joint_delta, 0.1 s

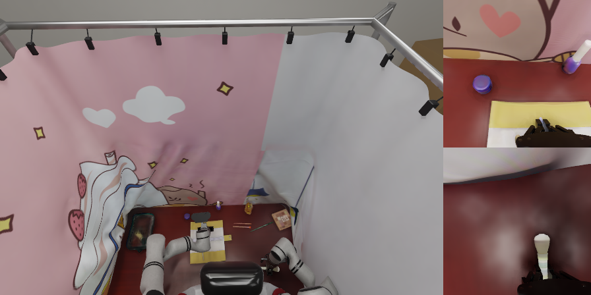R joints 12 105 -121 -102 30 92 137, 207 -214 10, 1 0 -100, -100 10 0, 13. L joints -53 -107 151 68 154 58 -265, 427 109 15, 47 2 -88, 5 -100 1, 5. Camera -56 33 1316, 64 -2 -77, -3 -100 0

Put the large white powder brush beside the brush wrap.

R515494515456518549515487 L517502512540520525475495
